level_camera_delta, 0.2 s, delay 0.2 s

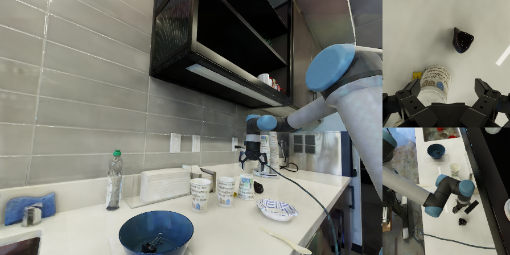R 347 151 867, 0 100 0, 95 0 -30, 85. Camera 288, 0 -8 100, 100 -5 0

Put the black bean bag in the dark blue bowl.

R553537555501497500500
